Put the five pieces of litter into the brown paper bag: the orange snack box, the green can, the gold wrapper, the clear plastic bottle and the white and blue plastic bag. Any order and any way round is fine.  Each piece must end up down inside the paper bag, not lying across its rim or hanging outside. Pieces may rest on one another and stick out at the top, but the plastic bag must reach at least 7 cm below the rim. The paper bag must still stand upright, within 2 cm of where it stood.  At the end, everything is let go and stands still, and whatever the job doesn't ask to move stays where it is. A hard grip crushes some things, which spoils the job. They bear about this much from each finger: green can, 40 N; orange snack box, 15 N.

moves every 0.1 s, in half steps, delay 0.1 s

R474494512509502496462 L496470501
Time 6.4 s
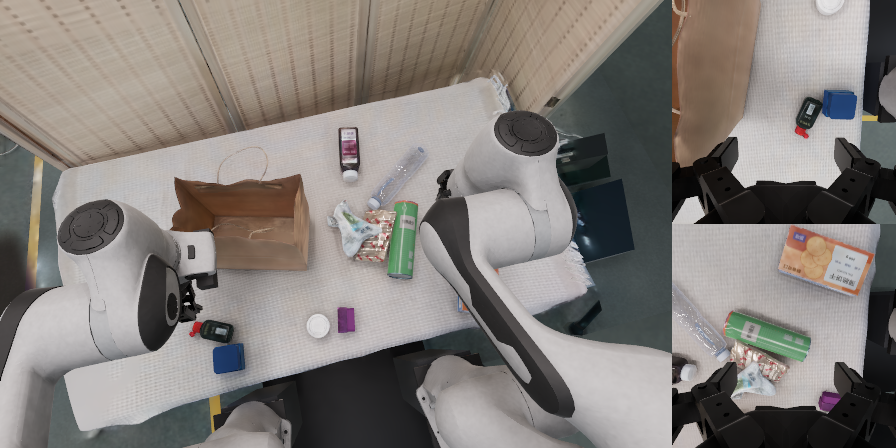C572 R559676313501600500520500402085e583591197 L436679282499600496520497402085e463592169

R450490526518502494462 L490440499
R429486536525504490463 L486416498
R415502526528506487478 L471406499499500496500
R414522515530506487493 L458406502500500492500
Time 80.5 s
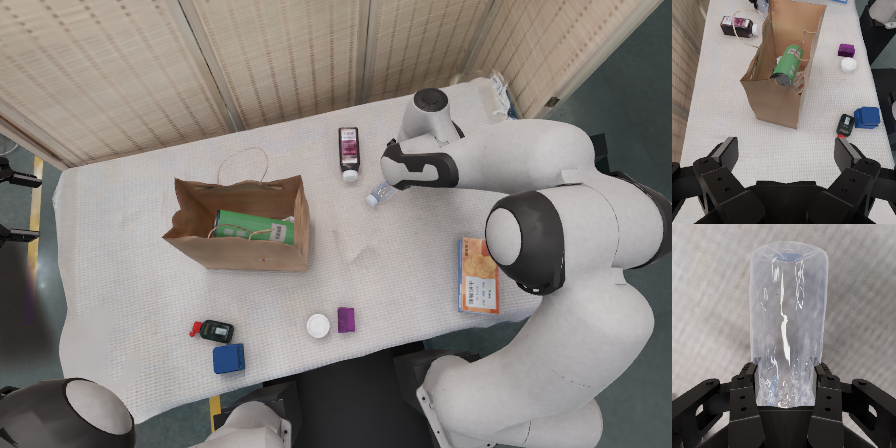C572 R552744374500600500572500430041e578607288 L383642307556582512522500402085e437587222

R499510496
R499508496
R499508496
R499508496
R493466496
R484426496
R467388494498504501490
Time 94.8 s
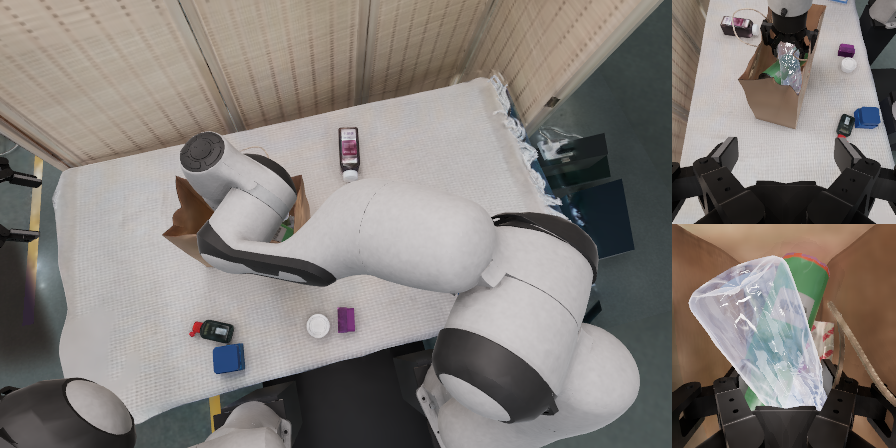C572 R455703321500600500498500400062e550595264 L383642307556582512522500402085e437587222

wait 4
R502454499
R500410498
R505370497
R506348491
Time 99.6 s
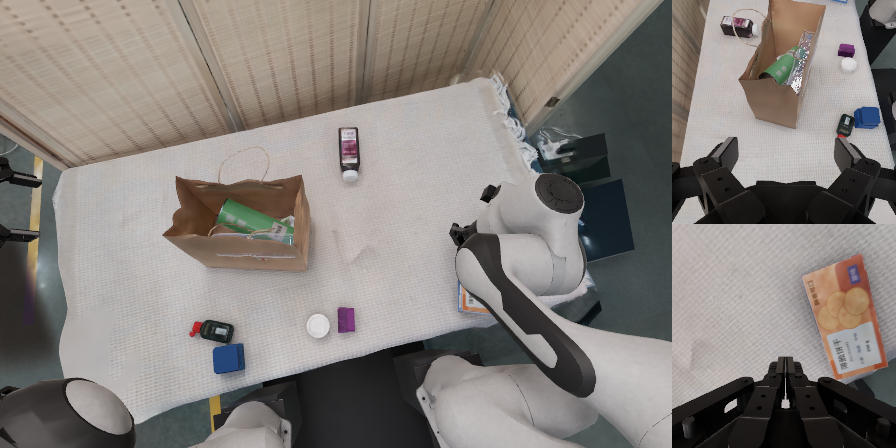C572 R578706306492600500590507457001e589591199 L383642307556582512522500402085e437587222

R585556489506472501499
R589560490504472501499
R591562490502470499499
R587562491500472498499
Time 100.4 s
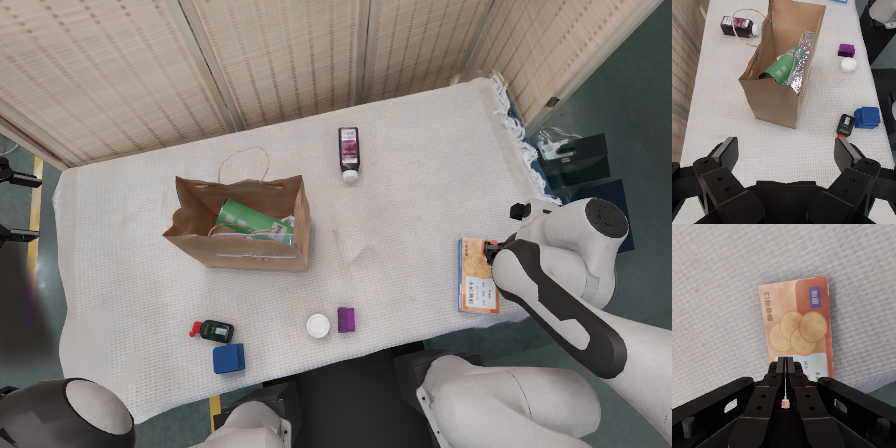C572 R598717303488599501597512478001e590589205 L383642307556582512522500402085e437587222

R554530499501486496499
R548528500501488496499
R536524503501488496499
R532524504499488496499
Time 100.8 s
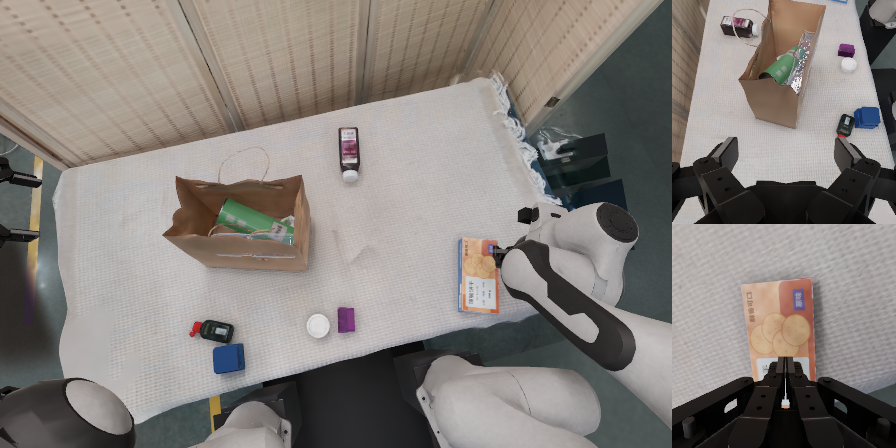C572 R603720302488599502598512482001e591588208 L383642307556582512522500402085e437587222

R530522505499488496499
R530524505499488496499
R530522505499488496499
R523520506499490496499
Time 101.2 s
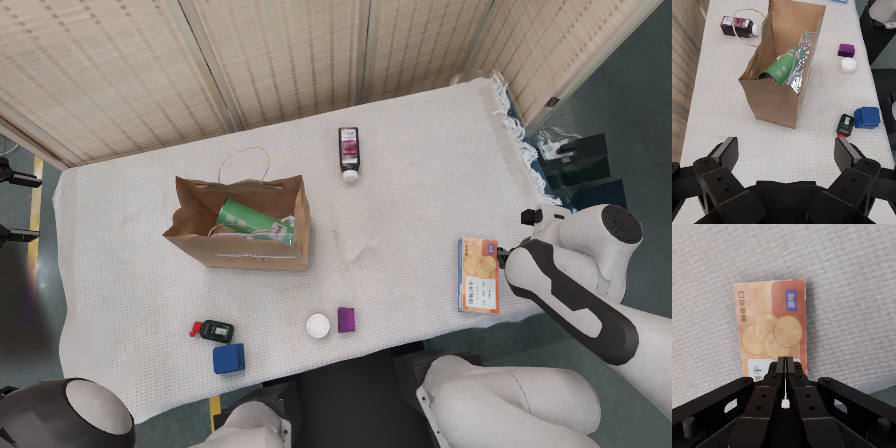C572 R606721302488599501598512485001e592588210 L383642307556582512522500402085e437587222

R519516505501492496499
R515514506501492496499
R513514505501492496499
R511512505501494496499
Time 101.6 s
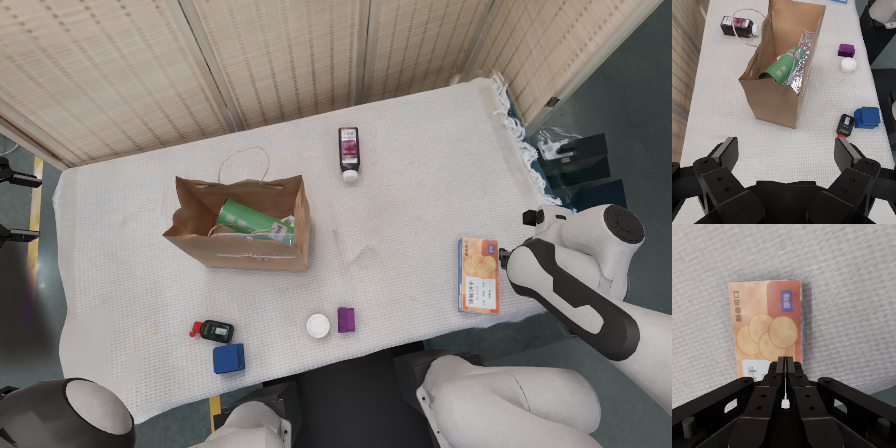C572 R607722301488599501598512486001e592588211 L383642307556582512522500402085e437587222

R511512507501494496499
R509512504
R508510502
R504506501
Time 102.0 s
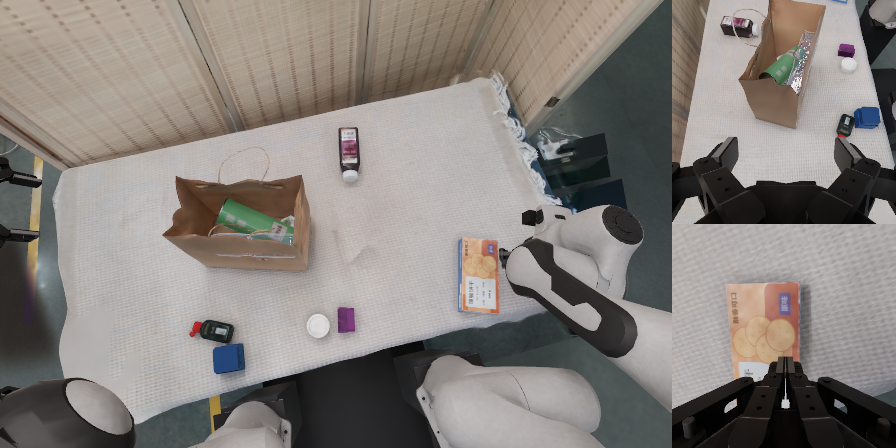C572 R608723302489599502599511488001e592587213 L383642307556582512522500402085e437587222

hold
hold
R500496502
hold
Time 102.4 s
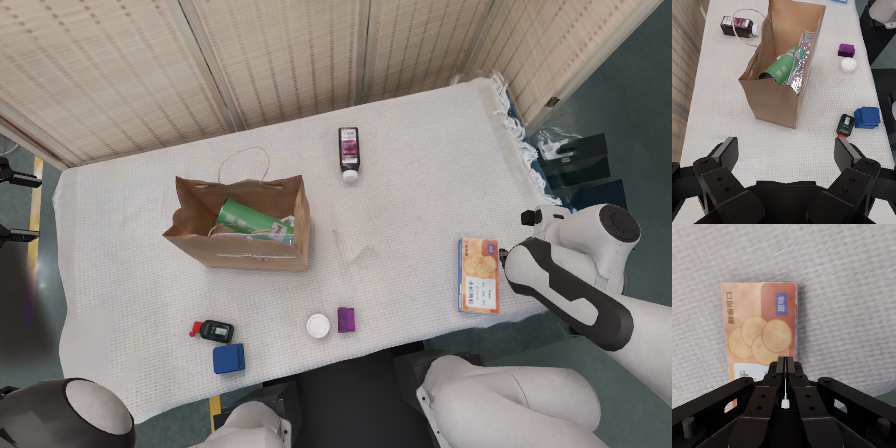C572 R609724302490600501599510489001e592587215 L383642307556582512522500402085e437587222

hold
R496498499
R496498499
R496498499
R496498499
R496498499
R496526499
R496546499
R494564499
R495572495496498501499
R497564495
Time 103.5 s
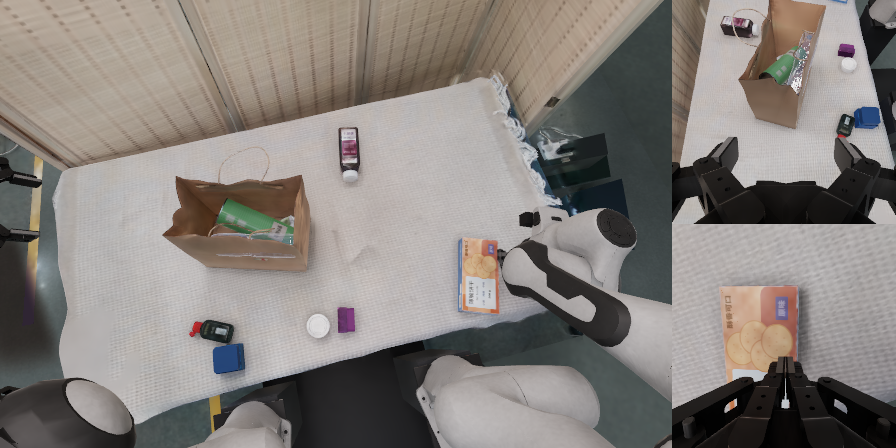C572 R608728303489599503599511490001e593586219 L383642307556582512522500402085e437587222

R503556497
R504546499
R506538500
R506528501
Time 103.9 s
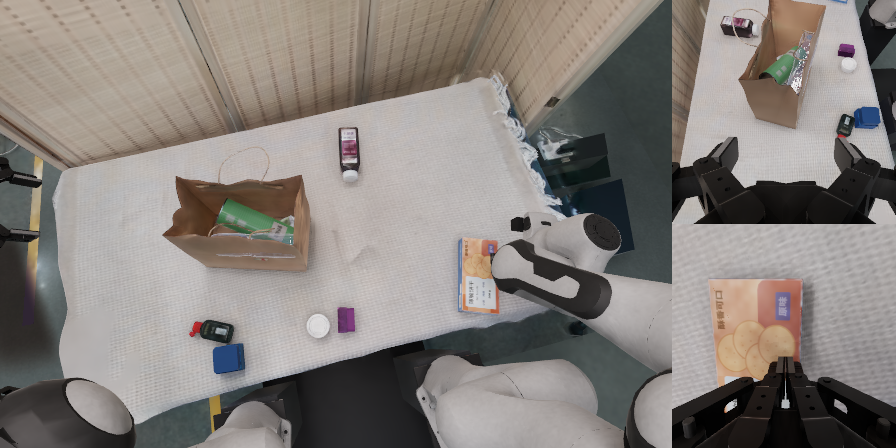C572 R607735302489599501599511491001e593585230 L383642307556582512522500402085e437587222

R508524502
R508522502
R508520502
R508522500
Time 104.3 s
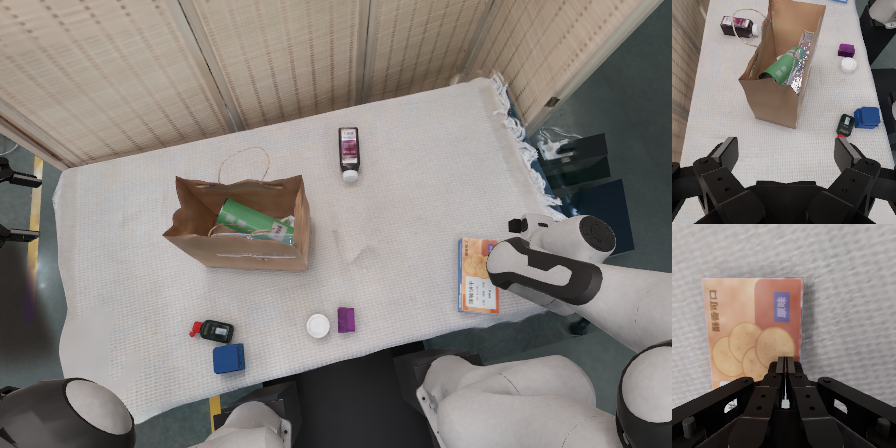C572 R607737302489599501599511491001e592585235 L383642307556582512522500402085e437587222

R508520500
R508520500
R508516500
R508514500
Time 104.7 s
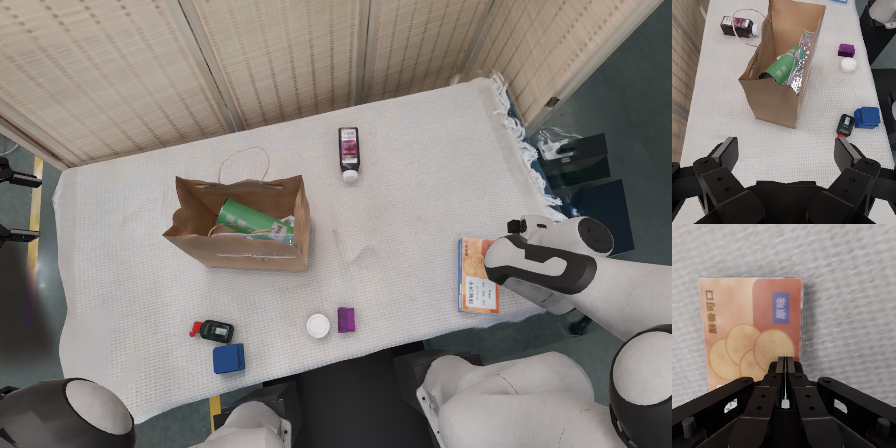C572 R607739302488599501599512491001e591585238 L383642307556582512522500402085e437587222

R508512500
R508510500
R508510500
R508510500
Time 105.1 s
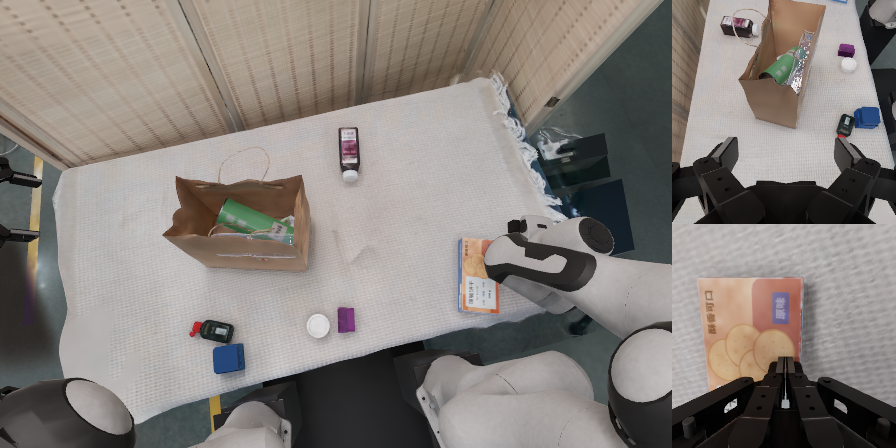C572 R607739302488599502599512490001e591585239 L383642307556582512522500402085e437587222

R508510500
R508510500
R508510500
R508512500
R508512500
R508512500
R508510500
R515506500499502498499
R521502497498502500499
R530504497499502504499
R536504497499502506499
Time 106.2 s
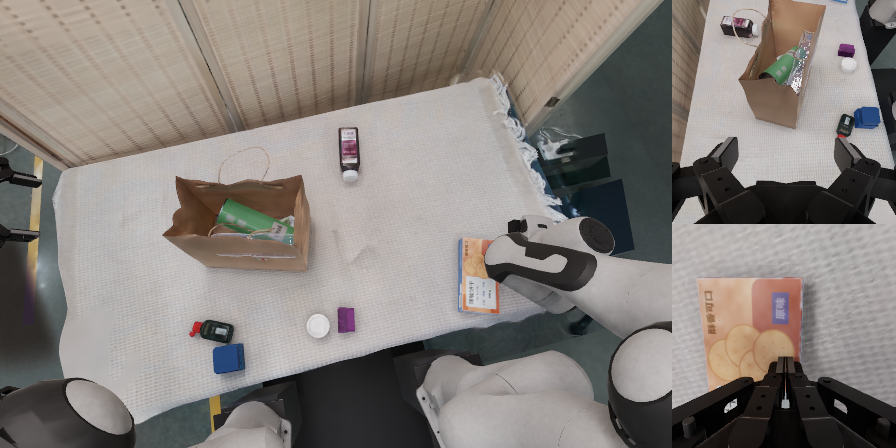C572 R608739302487599502599513490001e591585239 L383642307556582512522500402085e437587222

R536508495499502510499
R534512494498502510499
R535516492498500510499
R539520491494500509499
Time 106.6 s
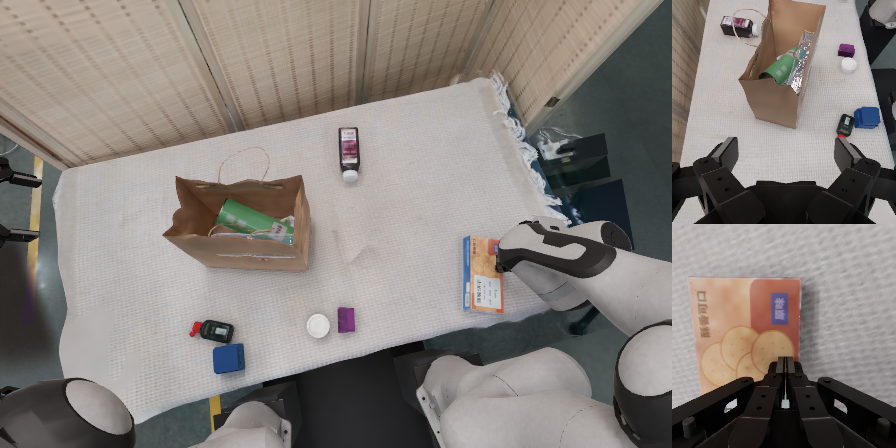C572 R611739303480598505597520490001e592586239 L383642307556582512522500402085e437587222

R544524491492500506499
R550528490491500502499
R551534488490498498499
R500500500500500500499
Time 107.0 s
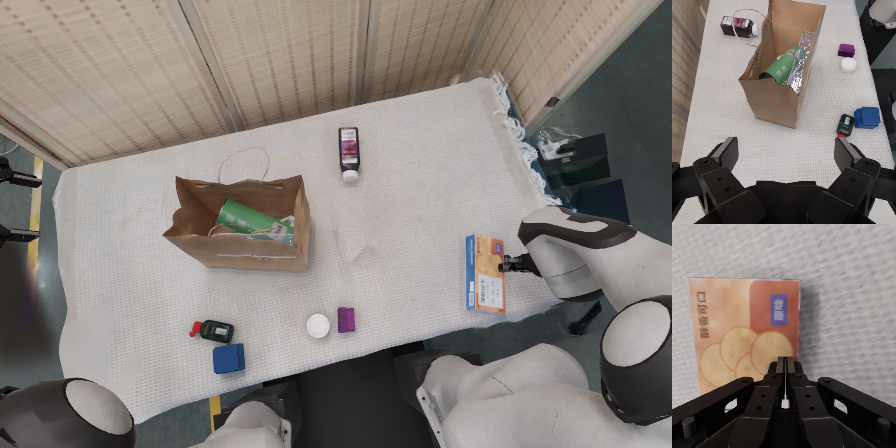C572 R613739303471595506595530491001e591586244 L383642307556582512522500402085e437587222

R500500500
hold
R494500500
R494500500
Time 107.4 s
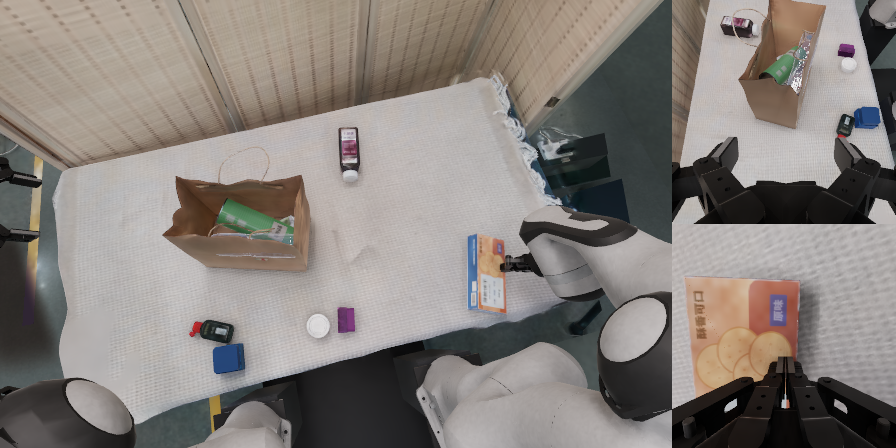C572 R613739303471595506595530493001e591586244 L383642307556582512522500402085e437587222

R494500500
R499502498496504501499
R505504495491506502499
R510504492491504502499
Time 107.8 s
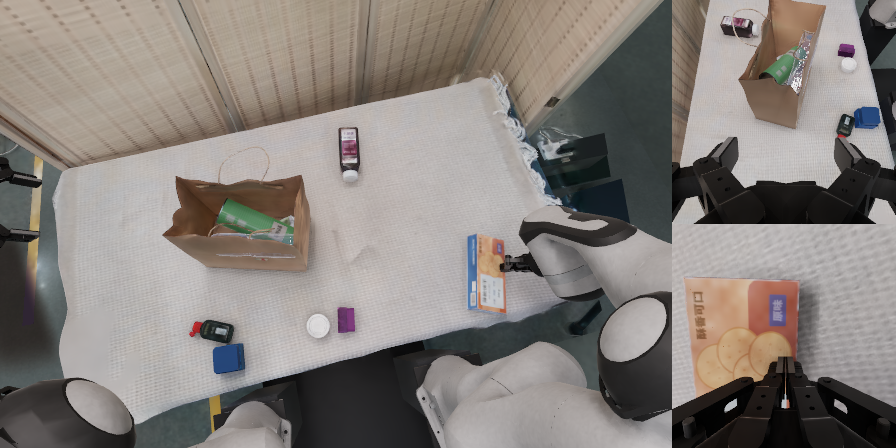C572 R613739303471595506595530492001e590586245 L383642307556582512522500402085e437587222

R517506492491504502499
R522510493494502500499
R524514494494502500499
R527518492
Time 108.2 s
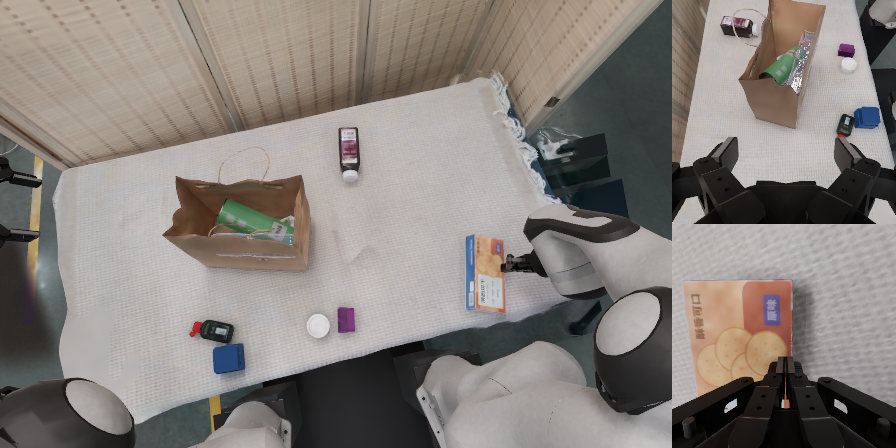C572 R614739303469595506594532489001e589586246 L383642307556582512522500402085e437587222

R527520492494498500499
R527524492496496501499
R529526493
R531526493497498503499
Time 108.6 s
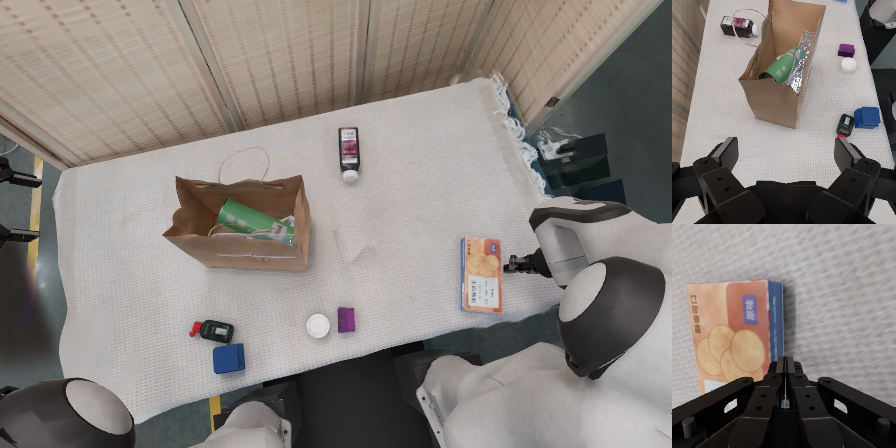C572 R617740302469595505594532489001e584587254 L383642307556582512522500402085e437587222

R531526493499498506499
R528522495
R528520497
R529514499
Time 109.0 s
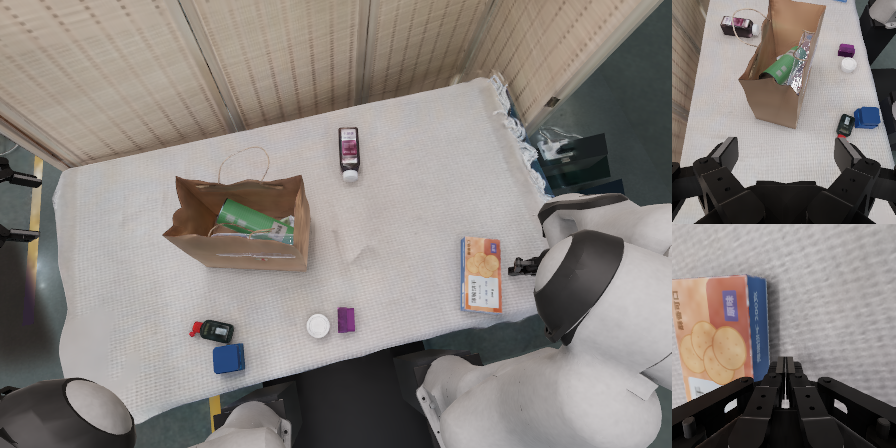C572 R621742301467594504594533489001e581589261 L383642307556582512522500402085e437587222

R531508502
R539490502
R549474500
R537438485500498492499
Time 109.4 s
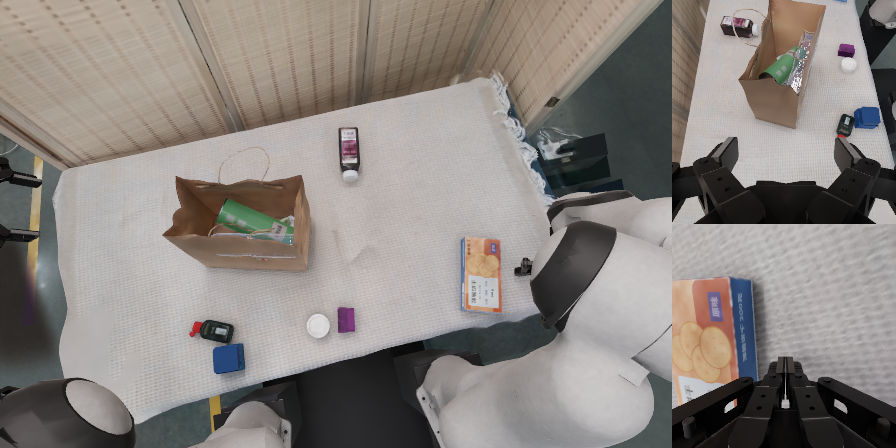C572 R625742301468595504594533488001e581590263 L383642307556582512522500402085e437587222

R521406472497498481499
R468380490502502469499e607474139
R416360516512502462499e571488107
R413372532523504465540e549500147
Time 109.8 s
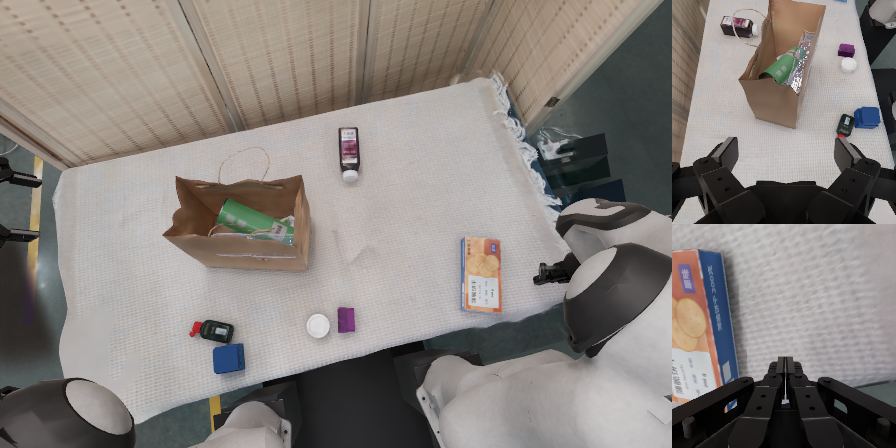C572 R632736294474596489596525488001e587587251 L383642307556582512522500402085e437587222

R432382538531504469540e520510204
R445392536531506469540e489518262
R449418520524506477540
R451452504514504485538
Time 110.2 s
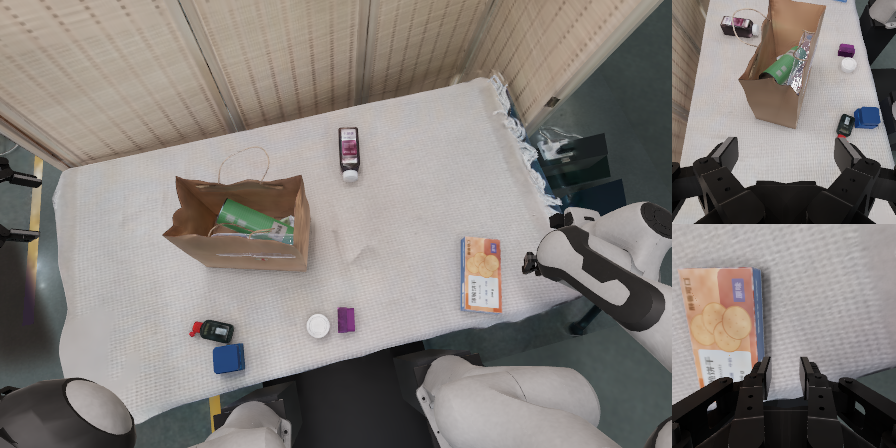C572 R623722299489599497599511489032e593586218 L383642307556582512522500402085e437587222

R456478493503502488526
R466490489498500491514
R474492487496500493500
R481492487496500493500
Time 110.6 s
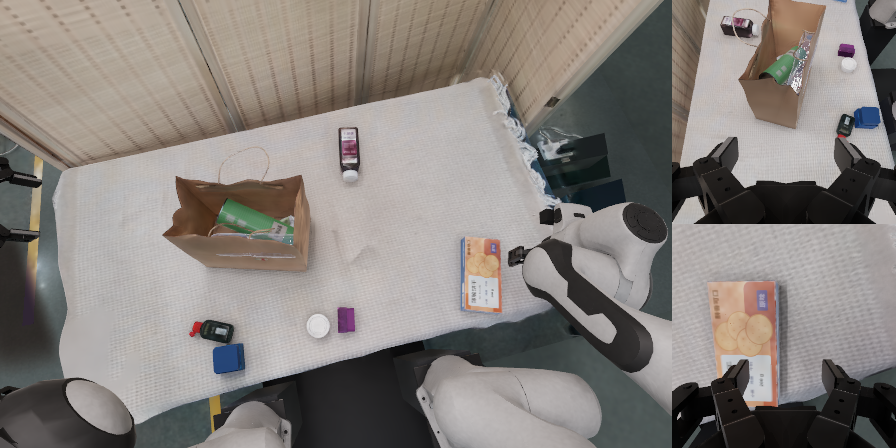C572 R616718301495600501599505489064e590588207 L383642307556582512522500402085e437587222

R483490485498502493500
R484488483498502493500
R482488483498502493500
R486488482
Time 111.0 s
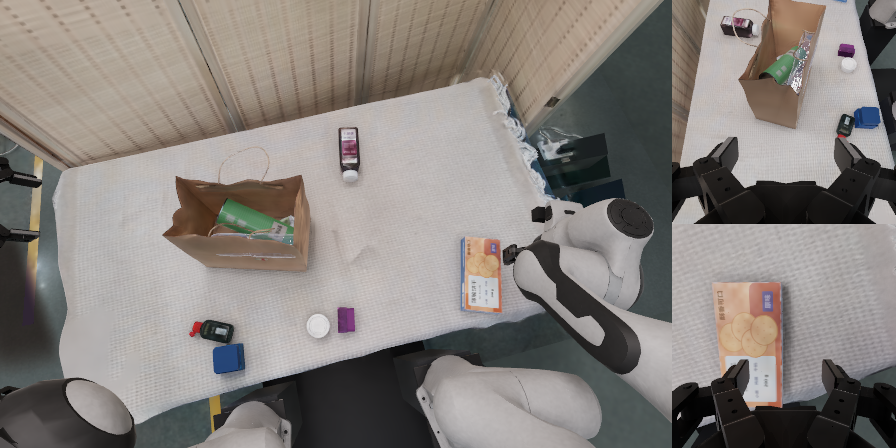C572 R614717302499600501599501489064e589588207 L383642307556582512522500402085e437587222

R492492482
R497494481
R501496482
R501496482
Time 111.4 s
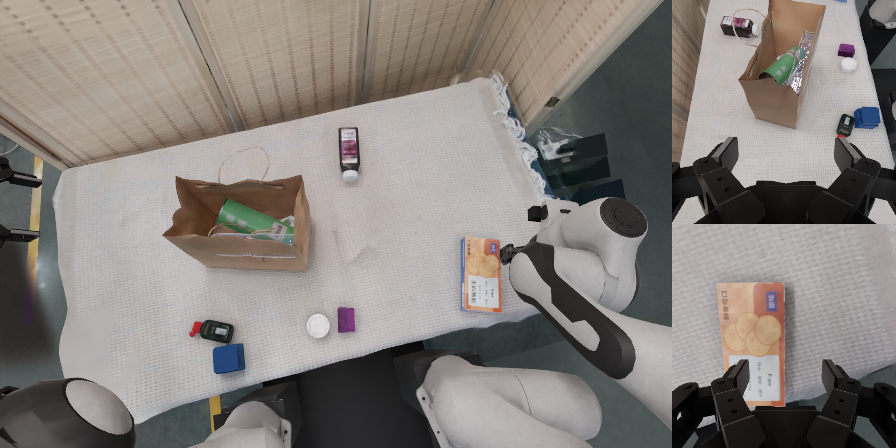C572 R613716302500600501599500489064e588588206 L383642307556582512522500402085e437587222

R501496482
R498496483
R499496489
R497498495
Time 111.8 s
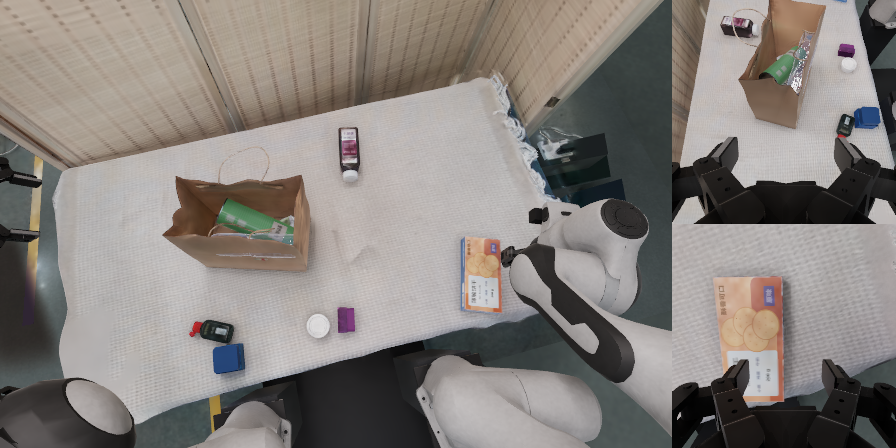C572 R613716300501600499599499488064e587589205 L383642307556582512522500402085e437587222

hold
hold
hold
hold
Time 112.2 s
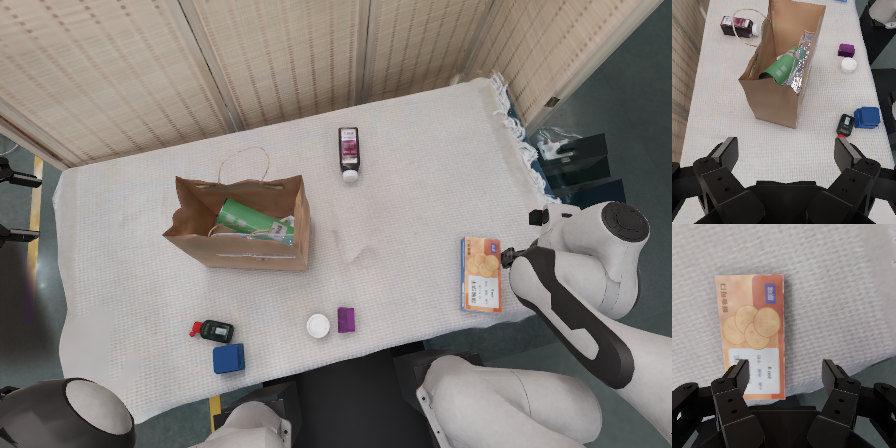C572 R612716299500600500599500488064e587589203 L383642307556582512522500402085e437587222

hold
R499520504493500504460
R497538505485498509460
R494556509481498512460
R493572513474498514460
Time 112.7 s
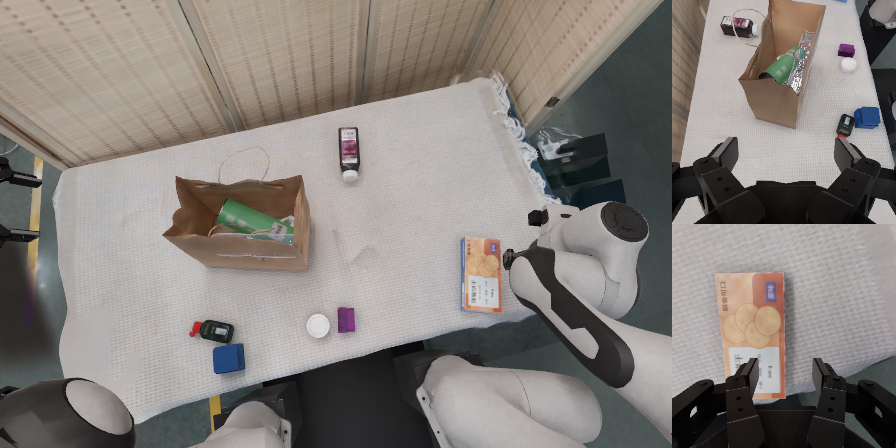C572 R612717299499600498599500488041e588589205 L383642307556582512522500402085e437587222

R499574520473498516467
R506570526474496512478
R513562528479496509491
R518548525484498504500
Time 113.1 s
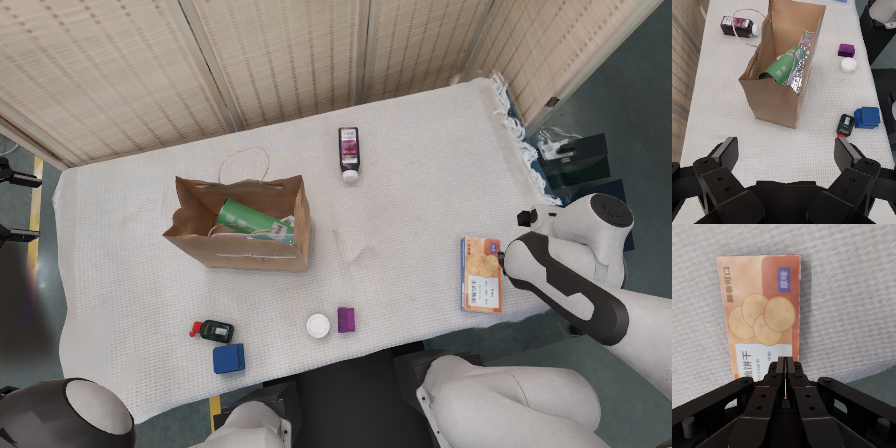C572 R609725298492599488599507489001e591586218 L383642307556582512522500402085e437587222

R516540525489498503500
R513534522491500504500
R509532521492500506499
R509532521492500506499
